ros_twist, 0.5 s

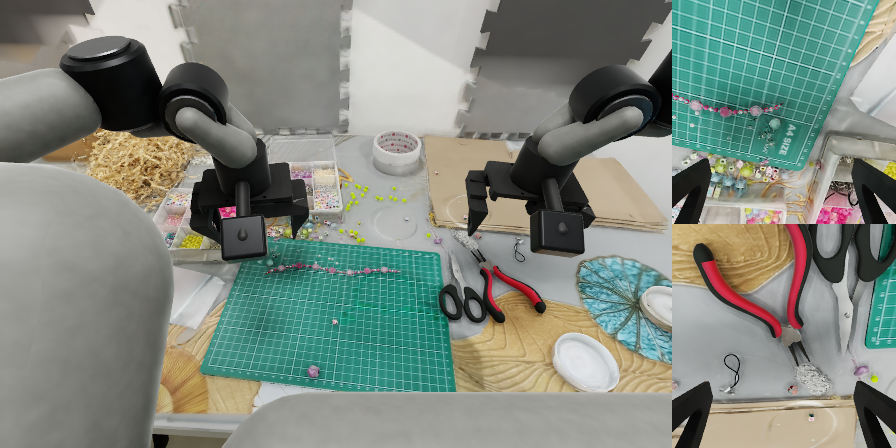R 376 -175 69, -1 1 -100, 17 99 1, 89. L 367 164 73, 1 1 -100, -17 99 1, 89. Base. Camera 66 61 404, 70 0 -72, 0 -100 1

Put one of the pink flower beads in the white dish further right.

right_twist: {linear: {x: 0.028, y: -0.001, z: -0.003}, angular: {x: 0.00, y: -0.02, z: -0.15}}
right_gripper: {position: 0.045}
left_twist: {linear: {x: 0.001, y: 0.027, z: -0.003}, angular: {x: -0.01, y: 0.00, z: 0.08}}
left_gripper: {position: 0.089}
cmd_vel: {linear: {x: 0.001, y: 0.000}, angular: {z: -0.003}}
